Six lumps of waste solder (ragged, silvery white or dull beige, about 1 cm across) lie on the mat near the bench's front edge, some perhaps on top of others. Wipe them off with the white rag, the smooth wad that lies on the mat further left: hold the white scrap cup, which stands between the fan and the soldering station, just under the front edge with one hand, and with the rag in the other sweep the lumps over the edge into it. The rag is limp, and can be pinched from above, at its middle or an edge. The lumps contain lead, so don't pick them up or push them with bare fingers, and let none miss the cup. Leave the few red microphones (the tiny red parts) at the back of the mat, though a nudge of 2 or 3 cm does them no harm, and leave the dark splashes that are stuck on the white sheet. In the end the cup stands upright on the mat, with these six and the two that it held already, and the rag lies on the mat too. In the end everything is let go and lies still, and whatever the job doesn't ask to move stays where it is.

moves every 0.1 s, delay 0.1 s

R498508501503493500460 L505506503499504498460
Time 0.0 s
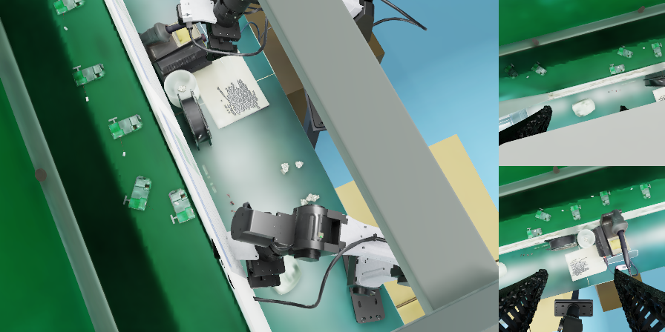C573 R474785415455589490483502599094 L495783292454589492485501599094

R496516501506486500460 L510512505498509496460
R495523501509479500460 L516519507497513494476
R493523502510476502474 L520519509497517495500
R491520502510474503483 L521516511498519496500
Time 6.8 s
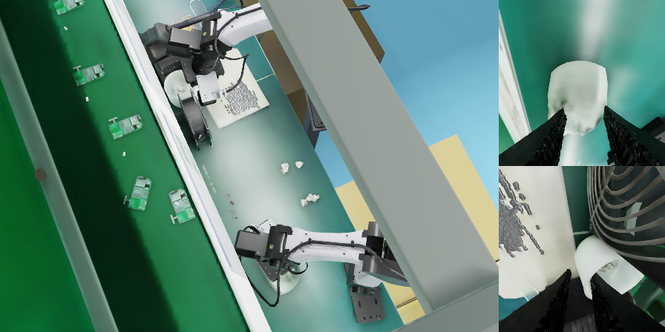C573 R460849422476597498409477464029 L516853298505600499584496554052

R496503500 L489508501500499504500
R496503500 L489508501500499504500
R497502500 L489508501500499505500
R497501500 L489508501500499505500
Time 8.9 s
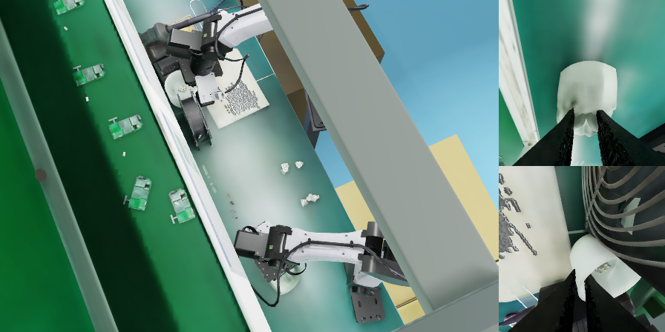C573 R458849421473596498410474464013 L513854297502600496584501555029

L496507507504499501506
L496507507504499501500
L496507507504499501500
L496507507504499501500
L496507507504499501500
L496507507504499501500
L496507507504498501500
L496507507504498501500
L496507507504499501500
R501488500 L496498507504499501500
R502477500 L496489507504499501500
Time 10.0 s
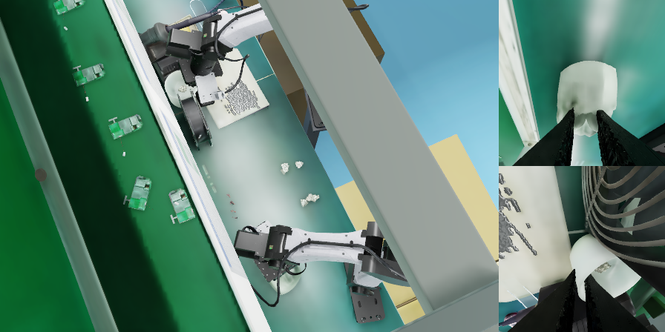C573 R458849421474596498410475464013 L513854297502600496584501555029

R515474505500503500500 L496489507504499501500
R526472509500506502500 L496490507504499501500
R531476510500507503500 L496491506504499502500
R540484513500509501500 L495492505503498502500
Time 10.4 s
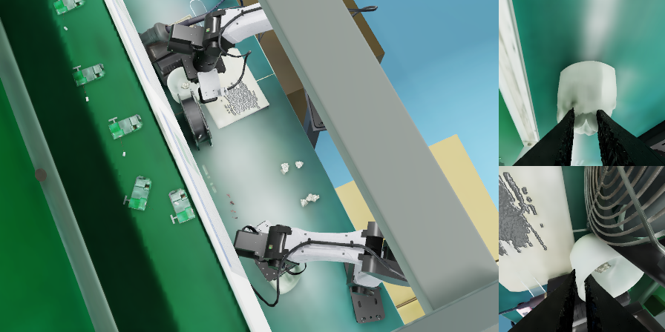C573 R463842422473596499409474467013 L514853297502600497584500555029

R546493513500510499500 L495492505503498502500
R547497513500511498500 L495493505503499502500
R547496504500509499500 L495494505503499502500
R546496496500507500500 L494495503502499503500
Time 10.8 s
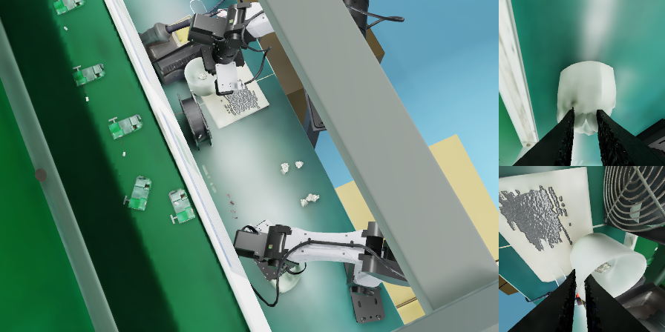C573 R476839426473596501406474476013 L514853298503600498584498555029

R545498490500506500500 L494496502501499503500
R543500482500504500500 L494496504501499503500
R539502473 L494496505
R538504468500500499500 L494497506500501503500
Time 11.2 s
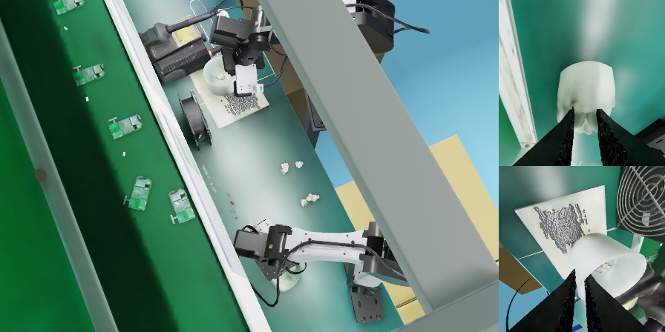C573 R487837422472596502406473479013 L514853298503600499583498555029

R527505480 L494497505500501503500
R527505482501503499500 L494498506500502503500
R528505480501504499500 L494499507500502503500
R534505472 L494499510500502503500
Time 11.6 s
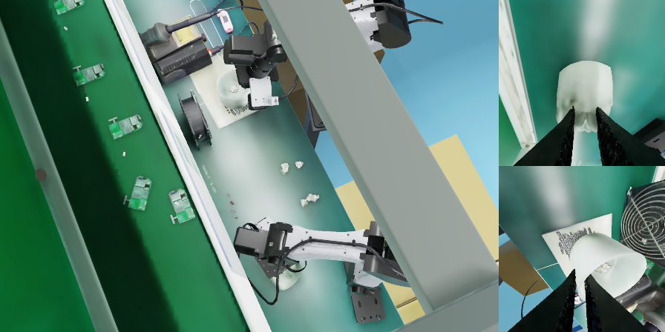C573 R495837413473596501406474476013 L514852299503600499584498554028

R526504482500503500500 L494499508500502503500
R525505485501506500500 L494500509500502503500
R525505482501506500500 L494500510500502503500
R530505473501504501500 L494501513500503503500
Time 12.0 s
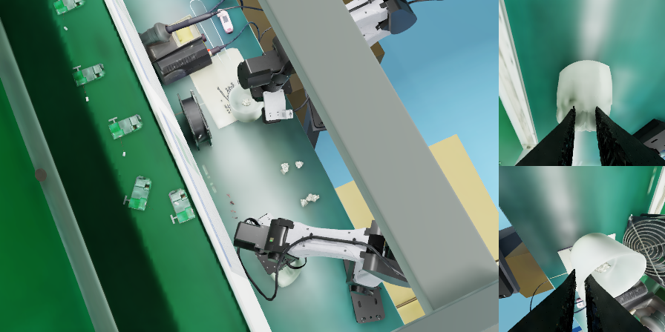C573 R504837402474596500407475473013 L514852302503600499586498552026

R522505484500506501500 L494501510500502502506
R520504486501509502500 L493501510500502502500
R519504483501510502500 L493502511500502502500
R524504473501506502500 L494503514500504502500
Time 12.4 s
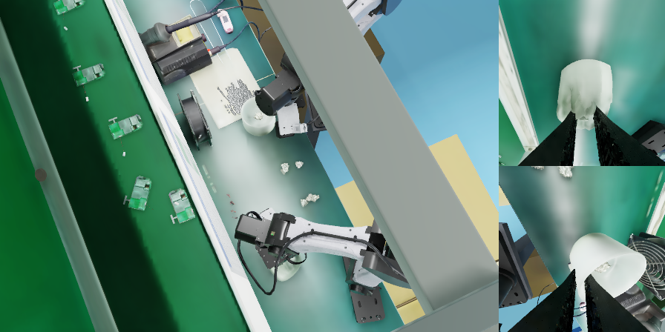C573 R512838393473596499408474471013 L514851305502600500587498549024

R515502481500508502500 L494503510499502502506
R512498479499509503500 L492503510499502502500
R513495473497508504500 L491503511499502502500
R518493464497505505500 L492503513499503502500
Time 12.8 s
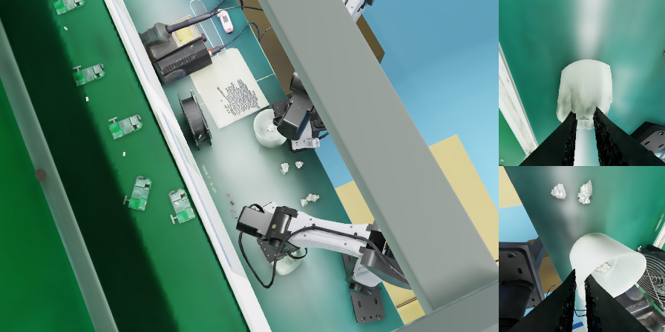C573 R519840386476597503407478471013 L515851309503600500589498545023

R512495474497506504500 L492503510499502502500
R514496476497507504500 L492503510
R519495475496506504500 L492504511499501502500
R528495469496504504500 L492504513499502502500
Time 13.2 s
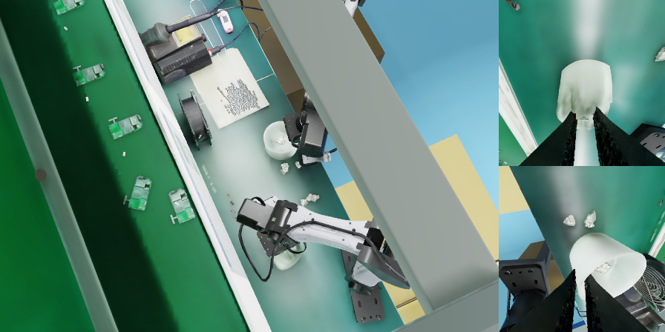C573 R525840379475597504406477473013 L515851311503600500590497543023

R519496478497505503500 L492504510499501503500
R520496483497506503500 L492504510499501503500
R525496485497505503500 L491504512
R535496482498503503500 L491504515499501503500
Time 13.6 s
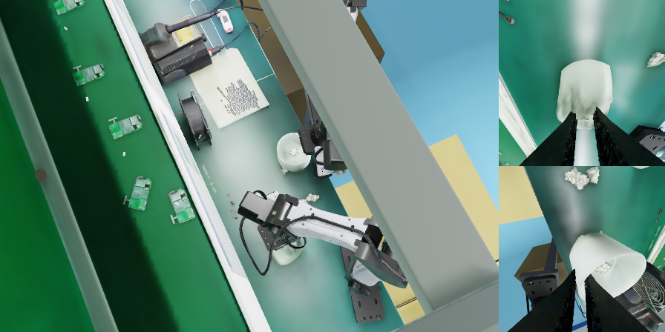C573 R533840371474597503406476474013 L516851314503600500591497541023

R525497487498503502500 L490504512
R525497490498505502500 L490504511
R528497491499505502500 L490505512499499503500
R539497487499503501500 L491505515
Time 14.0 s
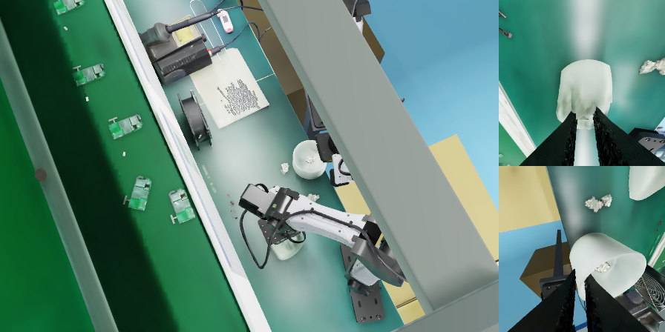C573 R543839366473596502407475475013 L516851318503600500591497540023

R528498491499503501500 L491505512499500503500
R528498495500504501500 L491505512499500503500
R532498498500504500500 L490505513500499503500
R542499496 L490505516500499503500
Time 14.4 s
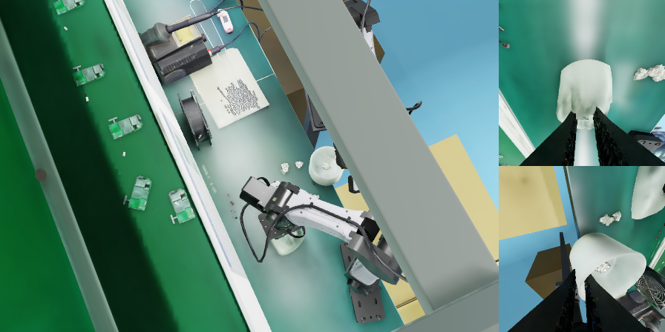C573 R555839361472596501407473475013 L516851321503600499592497540023

R531499499 L490505513500499503500
R528507502501503500500 L491505513500499503500
R528514503502503500500 L491505514500499503500
R533519502 L491505516500500503500
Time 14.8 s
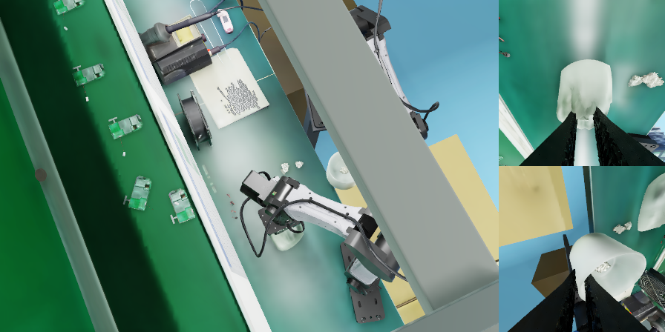C573 R564840360472596500407473476013 L516851323503600499592497540023

R525529500 L491505515500500503500
R515536498499503498500 L491506514500499503500
R508544496497502497500 L491506513500499503500
R504536500 L491506511500499503500
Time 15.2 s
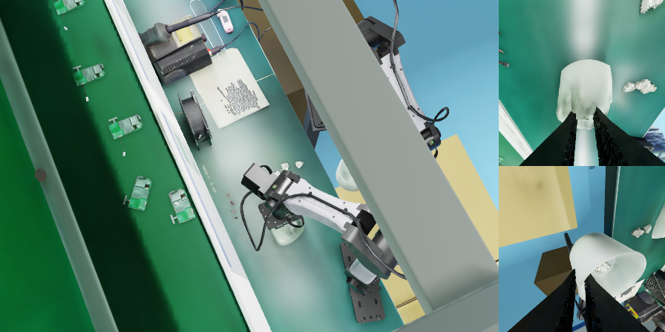C573 R570848360470595503407472476013 L516851327503600499592497540023

R504539500 L491506511500499503500
R506541497498500497500 L491506511500500503500
R505549499 L491506511500500503500
R504539501 L491506510500500503500
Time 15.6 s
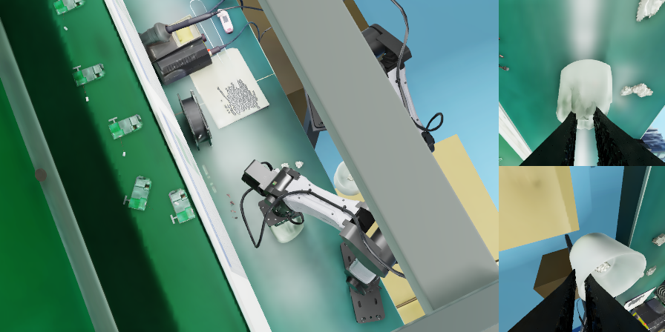C573 R570861360470595504407472476013 L516851329503600499591497540023

R501535497498500498500 L491506508500500503500
R500531494497500497500 L491506506500500503500
R497533495 L491506506500500503500
R495532498 L491506506500500503500
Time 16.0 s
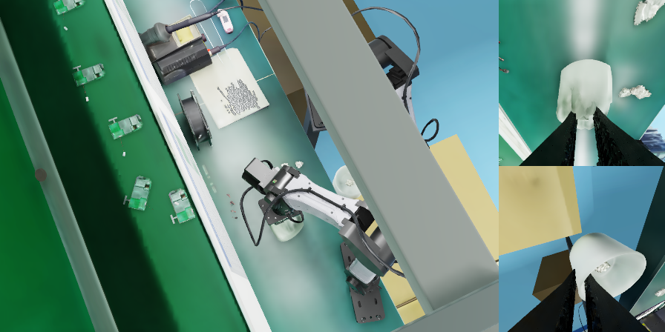C573 R571870359471596502407472477013 L516851329503600499591497541023

R495522497 L491506506500500503500
R492513495 L491505506500500503500
R490506494 L493505504500500503500
R488505495 L493505504500501503500
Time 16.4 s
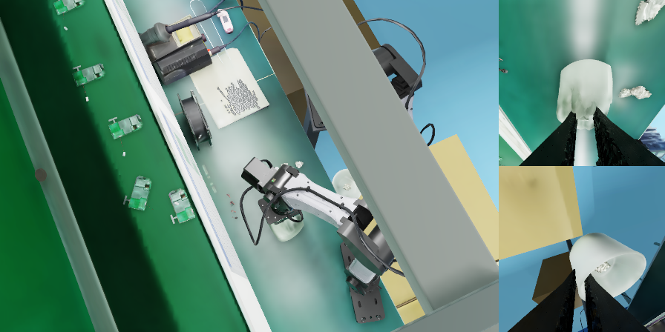C573 R570874358472596502406473478013 L516851329504600498591497541023

R487504497 L493505504500501503500
R488504497 L493505504500501503500
R489503497 L493505504500500503500
R489503496 L493505504501500503500
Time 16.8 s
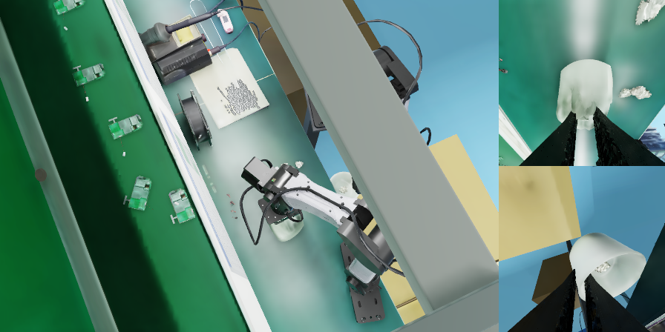C573 R567874356472596502406473479013 L516851329504600498591497541023

R490503497 L493505504501500503500
R492503498 L493505504501501503500
R495503499 L493505504501501503500
R496503499 L493505504501501503500
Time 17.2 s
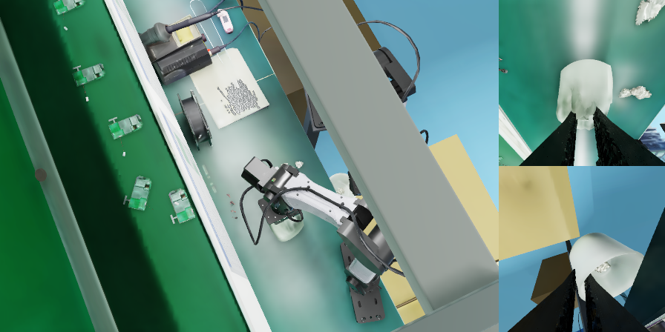C573 R565874355473596503406474478013 L516851329504600498591497541023

R496503500 L493505504501501503500
R495503500 L493505504501501503500
R495502501 L493505504501501503500
R496501501 L493505504501501503500
